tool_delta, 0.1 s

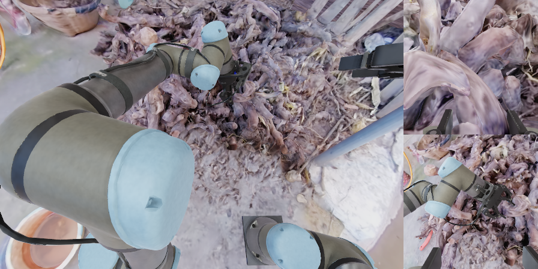R 281 222 256, -59 61 53, 81 49 33, 88. L 150 580 483, 38 93 -3, -44 16 -88, 62. Camera 803, 1 89 45, 100 -1 0

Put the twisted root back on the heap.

R500500500500500500500 L498501505500500500460
